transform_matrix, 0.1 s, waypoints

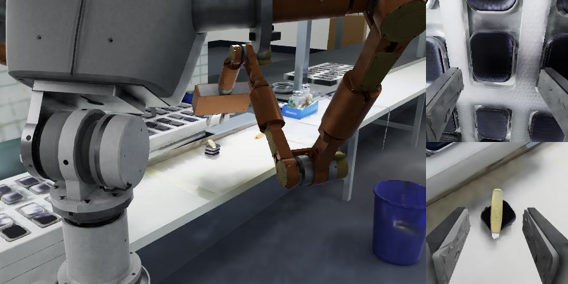R 492 -27 120, 53 32 -79, 51 -86 0, 32. L 503 151 142, 8 -4 -100, -91 40 -9, 46. Camera -713 -335 500, 91 24 -34, 25 -97 0
right matrix: 0.677 0.514 0.527 0.492 0.404 -0.858 0.317 -0.027 0.615 -0.002 -0.789 0.120; gripper: 0.032
left matrix: -0.404 -0.911 0.082 0.503 -0.915 0.402 -0.037 0.151 0.001 -0.089 -0.996 0.142; gripper: 0.046

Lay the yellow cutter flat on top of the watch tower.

done
